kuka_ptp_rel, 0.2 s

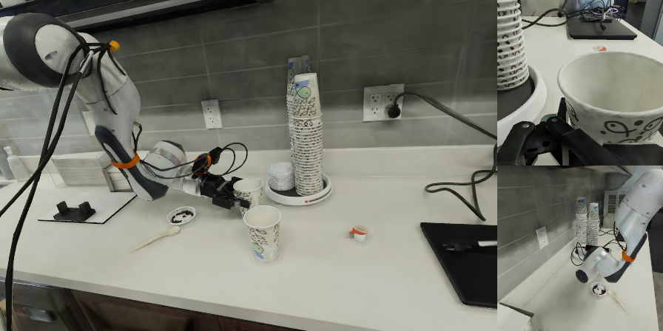R joints 16 50 2 -100 -86 100 -32, 649 -49 76, 32 -92 -22, -94 -34 5, 79. Camera 174 -490 463, 67 63 -40, 64 -76 -12

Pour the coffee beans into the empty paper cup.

PTP_REL {A1 -0.09, A2 -0.26, A3 0.00, A4 -0.39, A5 -0.20, A6 0.42, A7 0.07}
GRIP(80.2)
